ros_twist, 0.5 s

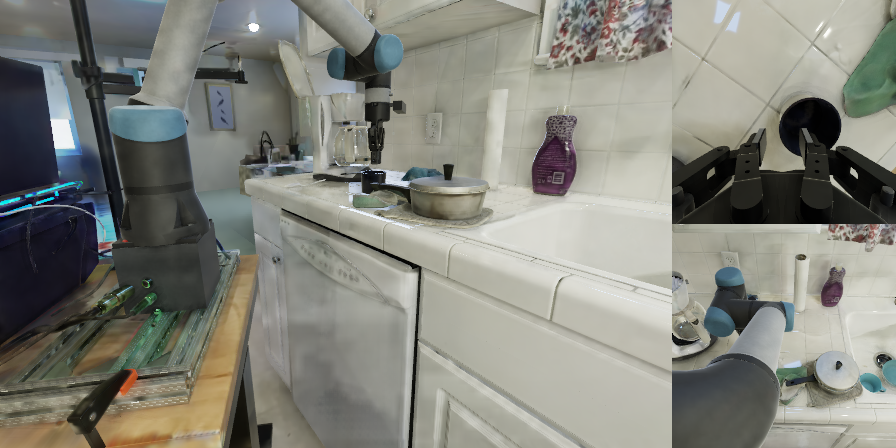R 503 337 99, -3 -6 -100, -46 -88 7, 34. Camera 232 -642 184, 14 95 -28, 99 -15 -2

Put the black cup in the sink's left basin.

twist: {linear: {x: 0.001, y: -0.001, z: -0.003}, angular: {x: 0.00, y: 0.00, z: 0.00}}
gripper: {position: 0.034}
